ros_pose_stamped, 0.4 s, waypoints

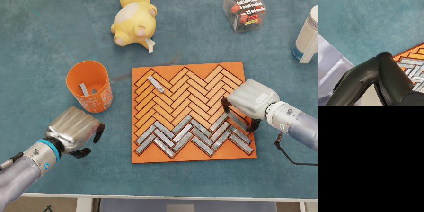R 362 -132 38, -32 31 -89, 70 72 0, 61, tips -37 89 119, -51 138 131, -52 80 88, -62 79 67, -76 79 55. L 265 219 87, -18 -29 -94, 86 -51 0, 19, tips 16 97 109, 39 119 132, 41 76 89, 54 80 72, 68 78 57. Camera -3 -3 862, 44 8 -90, 5 -100 -6
right_pose: {position: {x: 0.3623, y: -0.1323, z: 0.0377}, orientation: {x: -0.367, y: -0.902, z: -0.087, w: 0.212}}
right_gripper: {position: 0.0605}
right_thumb: {thumb_x: -0.0367, thumb_y: 0.0887, thumb_z: 0.1189}
right_index: {index_x: -0.0513, index_y: 0.1379, index_z: 0.1307}
right_middle: {middle_x: -0.0519, middle_y: 0.0797, middle_z: 0.0881}
right_ring: {ring_x: -0.0622, ring_y: 0.0790, ring_z: 0.0675}
right_little: {little_x: -0.0764, little_y: 0.0794, little_z: 0.0551}
left_pose: {position: {x: 0.2651, y: 0.2194, z: 0.0868}, orientation: {x: 0.857, y: 0.486, z: -0.151, w: 0.085}}
left_gripper: {position: 0.0186}
left_thumb: {thumb_x: 0.0163, thumb_y: 0.0967, thumb_z: 0.1086}
left_index: {index_x: 0.0388, index_y: 0.1190, index_z: 0.1317}
left_middle: {middle_x: 0.0414, middle_y: 0.0763, middle_z: 0.0890}
left_ring: {ring_x: 0.0544, ring_y: 0.0799, ring_z: 0.0723}
left_little: {little_x: 0.0683, little_y: 0.0780, little_z: 0.0568}

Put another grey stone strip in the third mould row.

right_pose: {position: {x: 0.3572, y: -0.1343, z: 0.0246}, orientation: {x: -0.334, y: -0.917, z: -0.076, w: 0.207}}
right_gripper: {position: 0.0423}
left_pose: {position: {x: 0.2652, y: 0.2195, z: 0.0870}, orientation: {x: 0.857, y: 0.486, z: -0.151, w: 0.085}}
left_gripper: {position: 0.0218}
left_thumb: {thumb_x: 0.0160, thumb_y: 0.0969, thumb_z: 0.1080}
left_index: {index_x: 0.0388, index_y: 0.1186, index_z: 0.1316}
